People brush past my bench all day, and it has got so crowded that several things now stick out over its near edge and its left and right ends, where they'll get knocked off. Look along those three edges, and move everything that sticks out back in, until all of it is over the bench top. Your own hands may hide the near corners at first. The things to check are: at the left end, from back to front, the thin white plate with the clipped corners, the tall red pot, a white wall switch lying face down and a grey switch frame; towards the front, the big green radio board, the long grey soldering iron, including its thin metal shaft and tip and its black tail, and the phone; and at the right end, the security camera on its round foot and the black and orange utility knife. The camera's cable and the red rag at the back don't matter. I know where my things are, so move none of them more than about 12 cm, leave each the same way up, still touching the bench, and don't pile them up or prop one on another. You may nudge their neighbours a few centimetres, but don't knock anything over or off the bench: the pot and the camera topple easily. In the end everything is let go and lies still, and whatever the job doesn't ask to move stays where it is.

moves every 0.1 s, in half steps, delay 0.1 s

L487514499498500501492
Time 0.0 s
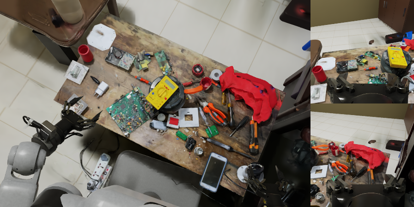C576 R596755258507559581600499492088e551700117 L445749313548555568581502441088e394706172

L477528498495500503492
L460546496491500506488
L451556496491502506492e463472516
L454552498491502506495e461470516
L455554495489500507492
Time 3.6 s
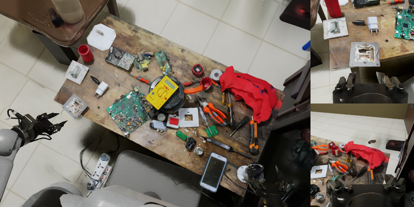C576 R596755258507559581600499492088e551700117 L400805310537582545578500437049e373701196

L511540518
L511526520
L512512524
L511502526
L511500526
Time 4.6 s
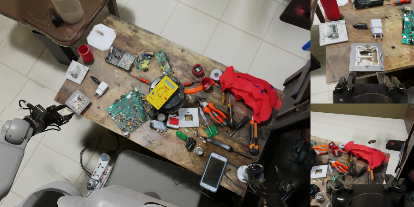C576 R596755258507559581600499492088e551700117 L406811320537582545578500437049e374709205

L506500517
L503500512
L504500509
L504500509
L505500511
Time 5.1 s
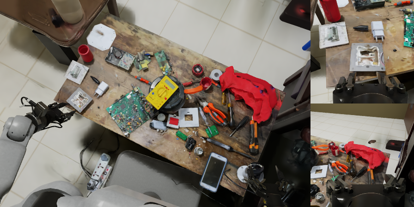C576 R596755258507559581600499492088e551700117 L408811323537582545578500437049e374710208

L505500511e494498516
L502500508e493494514
hold
hold
hold
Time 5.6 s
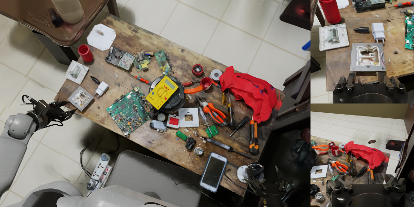C576 R596755258507559581600499492088e551700117 L408811324537582545578500437049e373709209

hold
L497490495
L493478487
L484460496500498500500
L482448509499494498500
L482466542504488499500
L483492562506484498500
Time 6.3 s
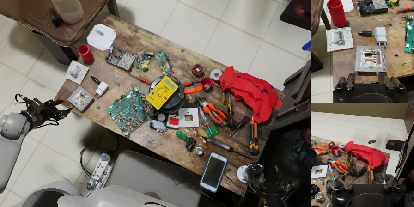C576 R596755258507559581600499492088e551700117 L405804326535581546580500440049e372707208

L483506571505482497500e504526540
L490506540501490498500e497506530
L488506540502490499475
L484508558502484499475
L483508571503482497483
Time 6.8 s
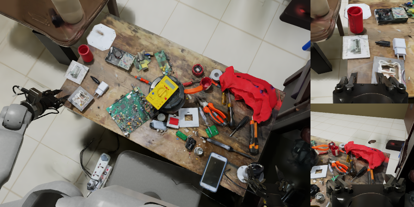C576 R596755258507559581600499492088e551700117 L401804340530579553587500451035e373711215

L491504544503490497495
L490506542503490497475e502506531
L484508558503484497475e505512542
L481508569504484499486
L490506542502490499500
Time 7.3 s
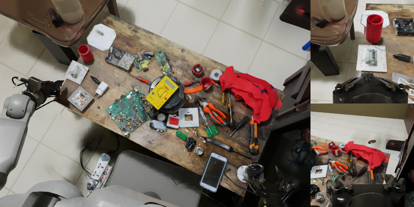C576 R596755258507559581600499492088e551700117 L397805354524577559593500462000e376717224

L493506535501490498500
L490506540501490498500
L490504540502490499500e502504532
L492504533502490499500e499496527
L494506524
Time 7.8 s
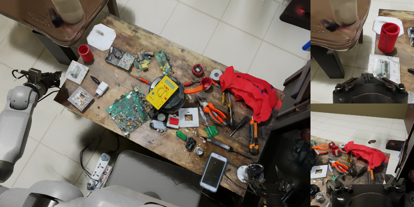C576 R596755258507559581600499492088e551700117 L394806365519575563596500471000e378721231

L496504517502496499500
L495502514
L499504511499496498500e497494513
L497502511e493490514
L497502511500498500500
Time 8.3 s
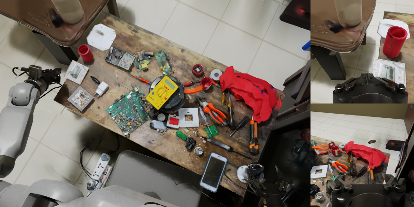C576 R596755258507559581600499492088e551700117 L393807369518575564597499475000e379721235

L497502511
L499502511502496499500
L500502508
Le491488506
Le487484507
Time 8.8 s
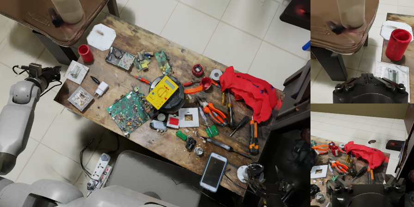C576 R596755258507559581600499492088e551700117 L393807372516574565597499477000e379721237

L497502497
L499504496
L499504496
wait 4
L506516507
L510532516
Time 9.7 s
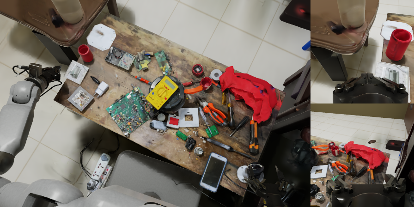C576 R596755258507559581600499492088e551700117 L393808372516574565597499477000e378719238

L517538518
L517536516
L524520504
L528506495e498498499
L519498495e492492500
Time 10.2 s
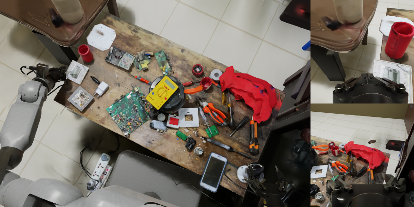C576 R596755258507559581600499492088e551700117 L397815374516574565597499478000e382723241

L517498494
L519498493
L521498493
L515500494
L512498497
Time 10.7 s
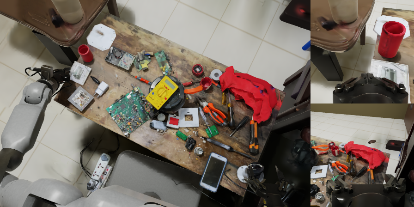C576 R596755258507559581600499492088e551700117 L401815372516574565597499477000e381723240

L512498497e492492502
L514498496e490490503
L513500495
L513500495
L508498498
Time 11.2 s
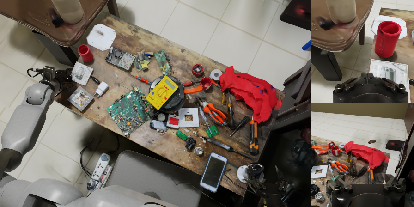C576 R596755258507559581600499492088e551700117 L403815371516574565597499477000e380722240

L506500498
hold
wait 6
L494490500
L488478501
L479450506
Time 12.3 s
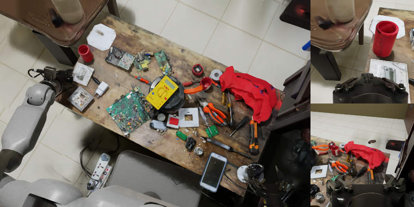C576 R596755258507559581600499492088e551700117 L404814371516574565597499477000e380721240

L479432507498498501500
L472422536493492498500
L467420562488488495500e481458561
L465416588488484495514e492458587
L464424592487484497512
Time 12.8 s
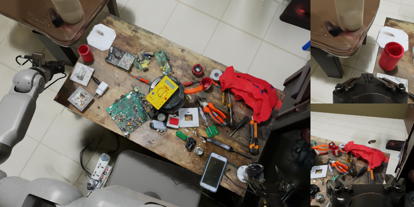C576 R596755258507559581600499492088e551700117 L398799377515579559599494484001e376713247

L491452585488486495521
L498470581489488499513
L510486570490490501508
L515494566490488501514
L526508561489488499513e548460595
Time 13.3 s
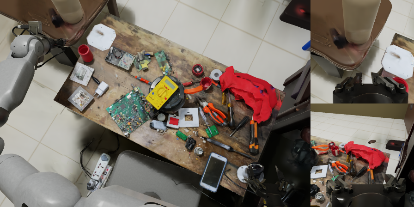C576 R596755258507559581600499492088e551700117 L399791396512585551599488497023e379700272

L532516558489490499509
L530526544489488499514
L535536530489486499512
L536544520489488499509
L518524514494494500500
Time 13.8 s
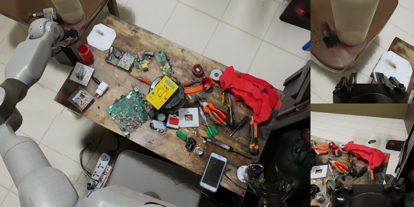C576 R596755258507559581600499492088e551700117 L411799406510590543598485509044e392697290

L509520510496494501500
L511522510496492499500
L525526508495494497500
L513518509496496499500
L506514509
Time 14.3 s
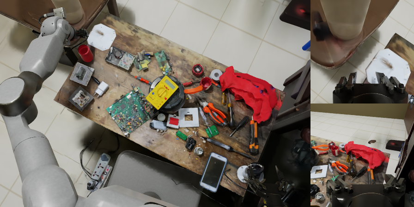C576 R596755258507559581600499492088e551700117 L417806407510592538598484514045e402698297

L502508508498496501500
L503506505
L502504506
L502506506500498500500
L502506506498496501500
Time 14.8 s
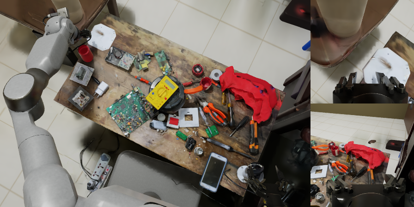C576 R596755258507559581600499492088e551700117 L419809408509593537597484516045e407698300

L503506505
L502502506
L497500505
L495498503e508494506
L495498503e506492507
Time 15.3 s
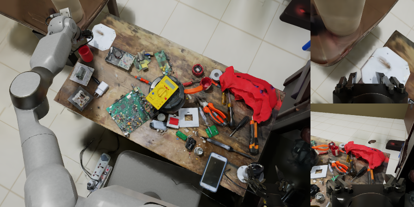C576 R596755258507559581600499492088e551700117 L421811408509593536597484518045e410699301

L493496506
L495494505
L497494505
L497496503
L499498502
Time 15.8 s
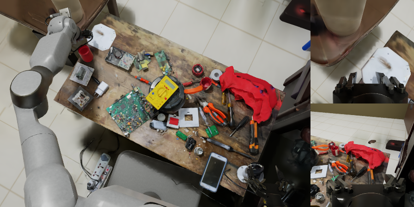C576 R596755258507559581600499492088e551700117 L420811408509593536597484518045e410698302

hold
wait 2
L500512500498500499500
L502524499
L504526501
L506522498
